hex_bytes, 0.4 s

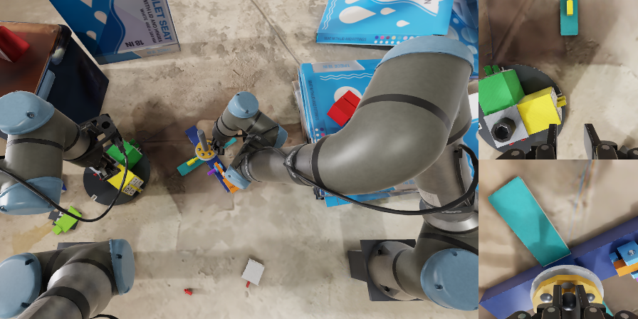R -88 857 352, -34 94 -3, 10 0 -99, 15. L -350 653 205, 2 100 2, 58 0 -82, 28. Camera 945, 1 94 33, 100 -1 0

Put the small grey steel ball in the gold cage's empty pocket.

809800819800800800FF4800800800800800800AD2
